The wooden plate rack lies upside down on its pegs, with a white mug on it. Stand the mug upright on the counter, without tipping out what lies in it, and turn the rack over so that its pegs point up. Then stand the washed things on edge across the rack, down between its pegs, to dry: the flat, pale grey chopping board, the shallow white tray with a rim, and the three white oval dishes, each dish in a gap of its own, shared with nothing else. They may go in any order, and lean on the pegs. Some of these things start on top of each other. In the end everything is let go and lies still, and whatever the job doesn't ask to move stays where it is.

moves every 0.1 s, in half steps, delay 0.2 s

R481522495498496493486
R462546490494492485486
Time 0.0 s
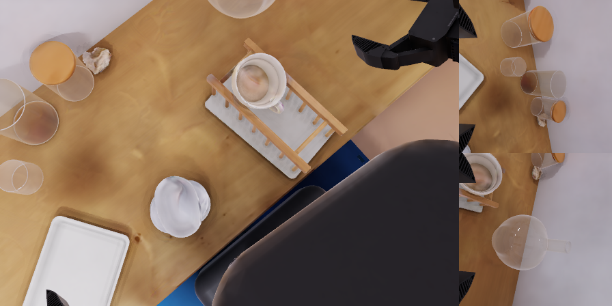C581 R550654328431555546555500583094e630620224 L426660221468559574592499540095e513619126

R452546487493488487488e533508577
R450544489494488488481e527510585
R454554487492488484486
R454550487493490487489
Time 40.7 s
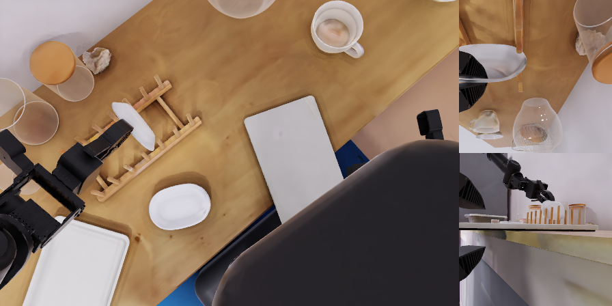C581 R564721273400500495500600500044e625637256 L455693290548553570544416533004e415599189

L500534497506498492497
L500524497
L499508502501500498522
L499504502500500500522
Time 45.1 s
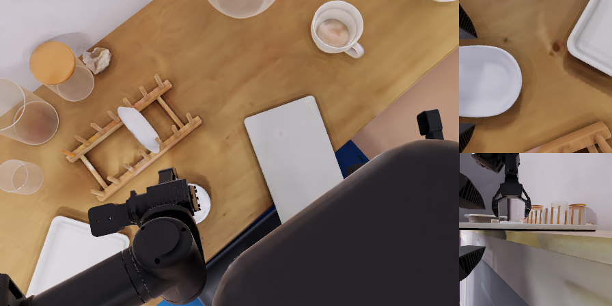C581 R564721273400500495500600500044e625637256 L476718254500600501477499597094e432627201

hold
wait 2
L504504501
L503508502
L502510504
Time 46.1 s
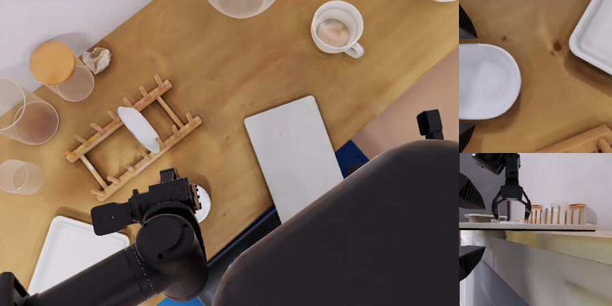C581 R564721273400500495500600500044e625637256 L477721254500600500476500597093e433629201

L502500501500500500494
L500500500500500500494
L500500500500500500494
L500500500500500500504
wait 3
L500486500
L500472500
L500472500500518500500
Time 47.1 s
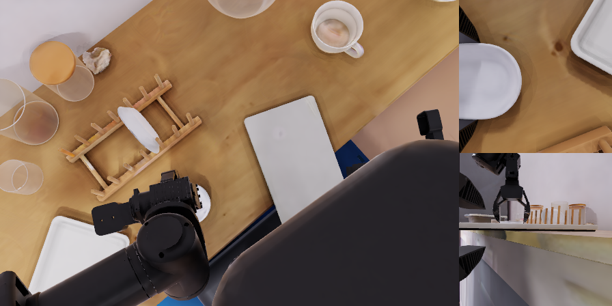C581 R564721273400500495500600500044e625637256 L477721254500600500475500597085e433629202

L497482500500534500500
L494488498502540501500
L493490499502540501500e478472495
L495492496499540502500e481474495
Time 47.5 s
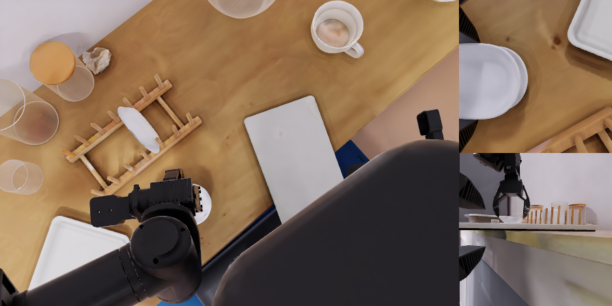C581 R564721273400500495500600500044e625637256 L478716254501600500487501599085e430625203

L494494498499538502500
L493496499500538503500
L490498500500540503500
L492500497499540502500
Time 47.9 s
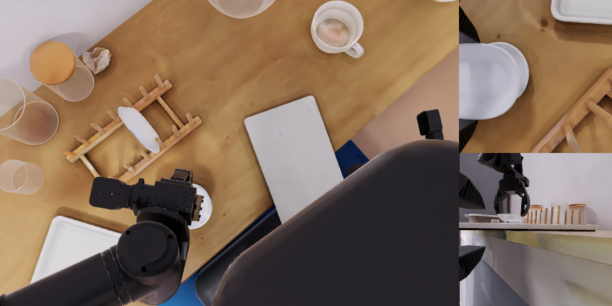C581 R564721273400500495500600500044e625637256 L478715254501600500519500598085e426618203

L490500500499538502500
L492500501502538501500e490480497
L493500502502540501500e491484498
L492500497499540502500
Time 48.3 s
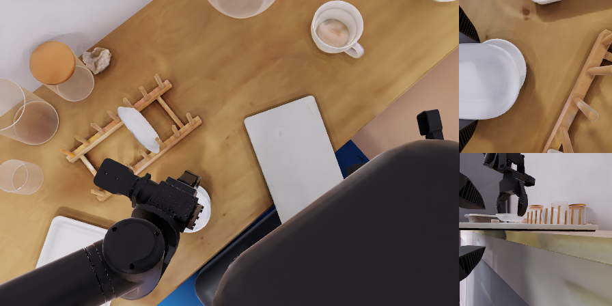C581 R564721273400500495500600500044e625637256 L478715254501600499543500590085e423613205

L492500501500540503500
L493500502502540501500
L494500501502540501500
L493500502502538501500
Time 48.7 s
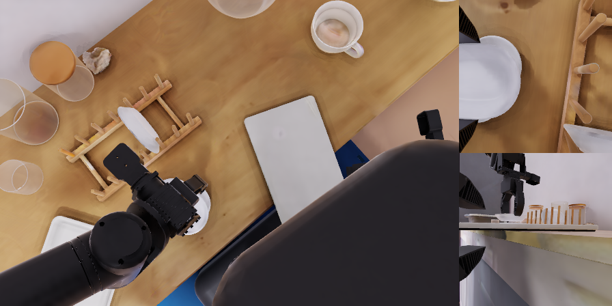C581 R564721273400500495500600500044e625637256 L478715254501600500570500571085e422609207

L496500502500540503500
L496506502500540503500e502492514
L496512502500538500500e504498514
L496510502500520500514
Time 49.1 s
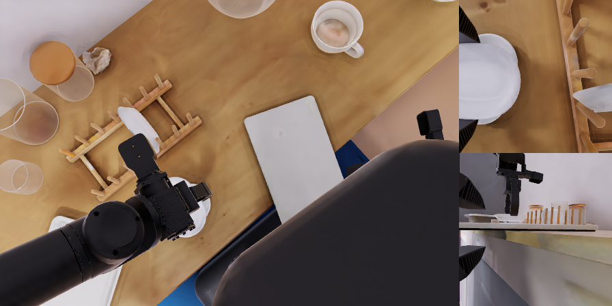C581 R564721273400500495500600500044e625637256 L478715253500600500586500551085e421605210

L496504505502506501510
L497502500502500501508
L498500499500500500505
hold
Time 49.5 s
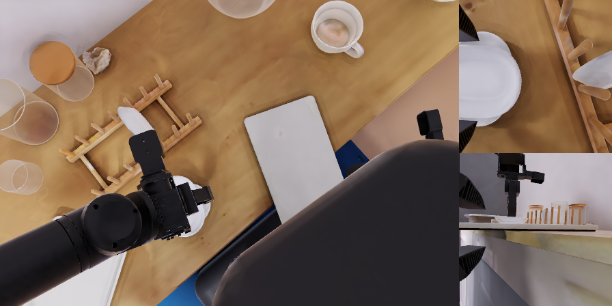C581 R564721273400500495500600500044e625637256 L477716254500600501593500537091e422604212

hold
hold
hold
L508468503501500508488
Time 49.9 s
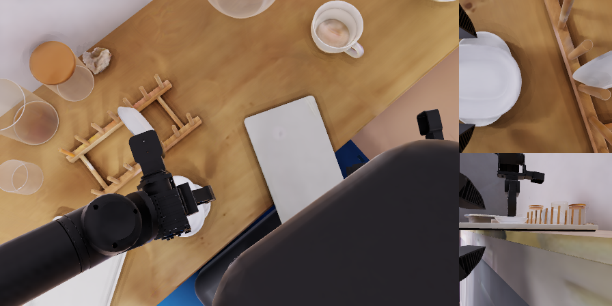C581 R564721273400500495500600500044e625637256 L477716254500600501593499536094e422604212

L518436504502502517488
L535444510505504522466
L538470513505504522471
L539488505504504518479
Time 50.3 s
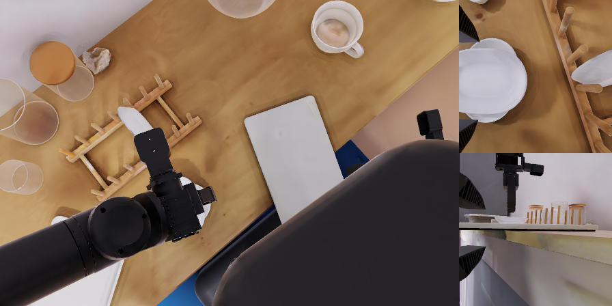C581 R564721273400500495500600500044e625637256 L478709254491600501593508537084e422604214

L523494503503502510492
L520494501501502508475
L514494501501500511476e525496543
L522494502501502511481e527492549
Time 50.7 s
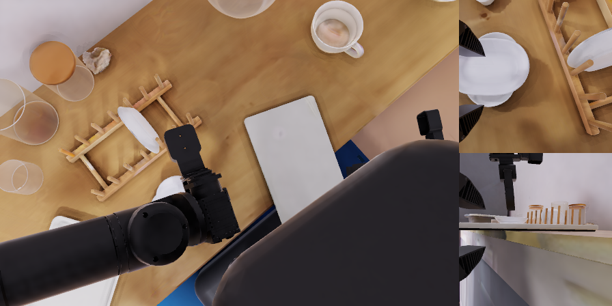C581 R564721273400500495500600500044e625637256 L484706255481598504592517535059e427607220

L512494501501502511492
L509496502501502508500
L510498500501502506500
L512498501501502508500e523490536
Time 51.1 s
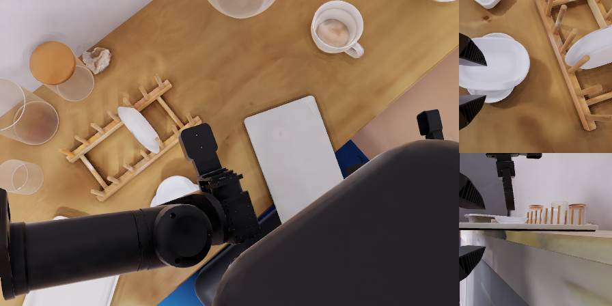C581 R564721273400500495500600500044e625637256 L486705256472596505590524535036e432606228

L512496501501500508500e528486542
L504496501
hold
hold
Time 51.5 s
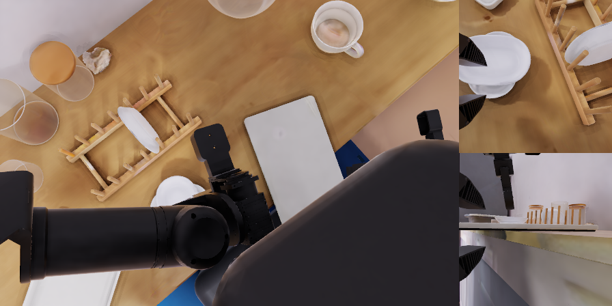C581 R564721273400500495500600500044e625637256 L488704256468595506589528535035e435606233

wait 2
R483500499 L493528502498498499500
R466500498 L485558506
R470496499 L486546502
R468496498 L491526498
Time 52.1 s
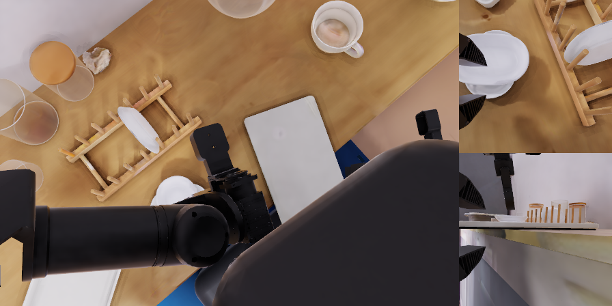C581 R564721273400501495501600500044e625637256 L488706257468594506589528536035e436606234

R460500496 L497518500
R460496496 L498514499498500499465
R471496498 L501506498498500499465
R484498500500500500460 L503502500500500500474
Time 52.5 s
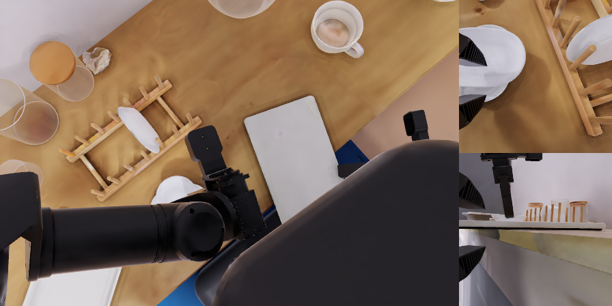C581 R556721272400501495501600500044e624637255 L485713257468594505589529536031e437608233

R493498499500500500460 L504502501501500498491
R497498500500500500465 L503502500501500498491
R500500500500502500485 L503502500498500499491
R500502500500500500490
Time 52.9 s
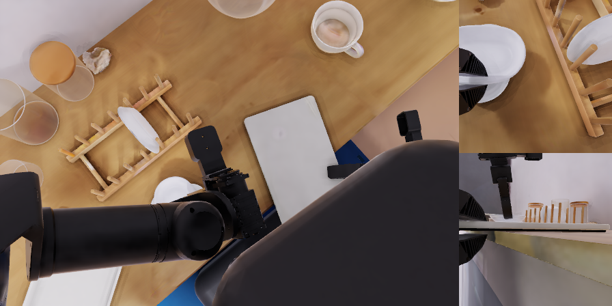C581 R553721272400500495500600500013e624637254 L485713257467594505589529536009e437609233

R500502500500500500490
R500502500500500500490
L503472500505498491491
L502442501511496483491
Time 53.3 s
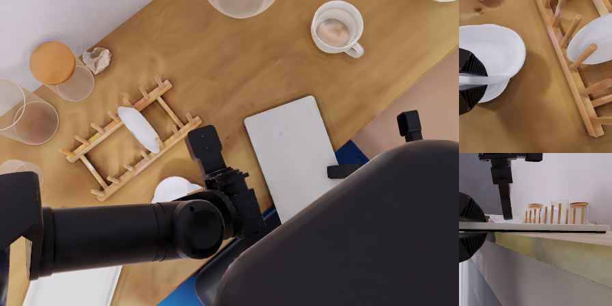C581 R553721272400500495500600500011e624637254 L485713257467594504589529536009e436608232

L498422506515494481492
L498444506510496487500
R490456515502500494490 L487448513512494481500
R481412531507498488490 L477442520518492471500e440440424
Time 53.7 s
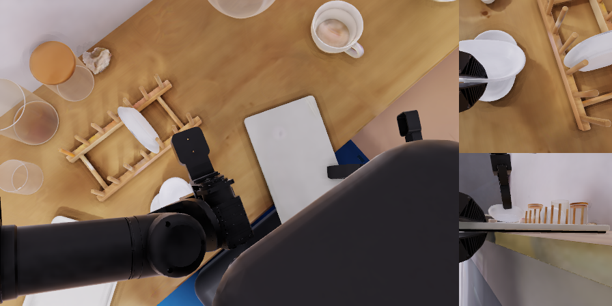C581 R553721272400500495500600500011e625636254 L485704257477597510590517540004e428602226

R470402535513494487490 L466446524518492474496e445442418
R455420531513494487490 L468462521516494480496
R451432530511494486490 L471472518513494480496
R467450520508496493490 L479480511509496489496
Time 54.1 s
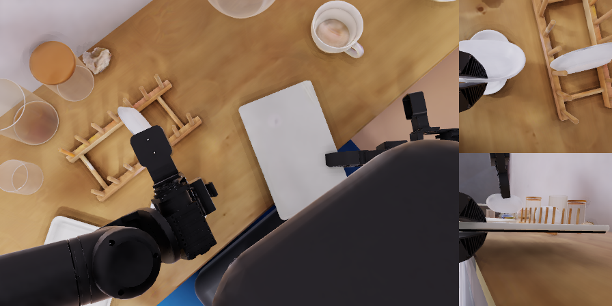C581 R549710278401513494512599505011e635625253 L482694260495598520590496544004e419593213

R464452523511494493490e512480497 L477480513509494489496
R457454525511494483490 L479476514511496483496
R445436541515494484490 L466472517512492481496
R463452521509496495490 L477482513509494489496
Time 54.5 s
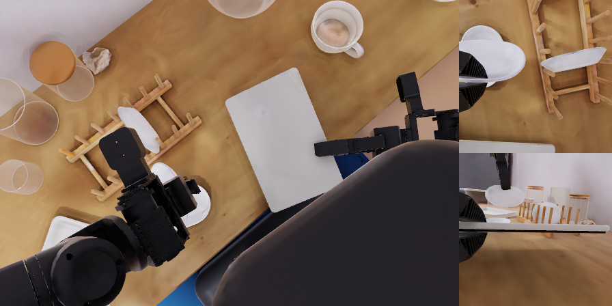C581 R543703282404525492524596512011e640619254 L479690263506596527587481546004e415589202

R464454520509496495490 L477484513509496489496e494496449
R457454525510496485490 L476478514512496481496
R444436535515492484490 L464472523515492481496
R461452520511494493490 L475480516509494489496
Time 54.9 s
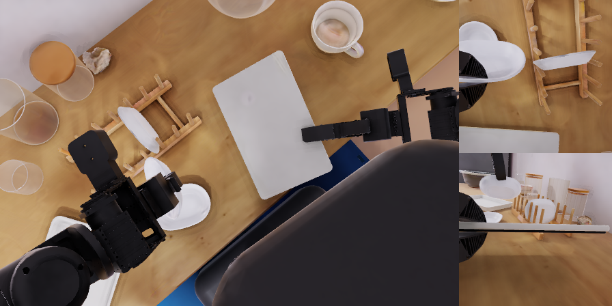C581 R536696288407537492535592519011e642616256 L476686265517593534583468546004e413586192

R460452522509494495490 L474484517509496489496
R456452527510494485490 L470482522512496481496
R440436537515492484490 L456480527515492481496
R458452521511494493490 L470486519509494489496
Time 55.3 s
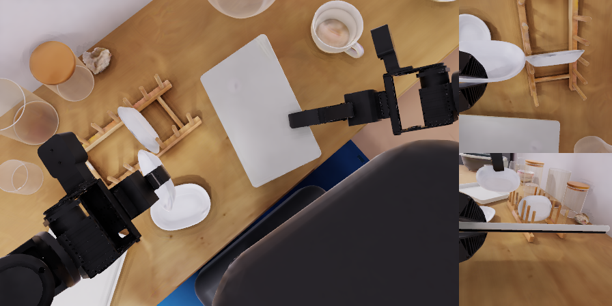C581 R529689294413549492546585526011e642616261 L472683268527587541577455546004e413585182

R460454519511494493490 L468492518509494489496
R455454525511494486490 L463490527514494483496
R440436531514492486490 L448492530512492481496
R459456516509494492490 L465496518506496489496
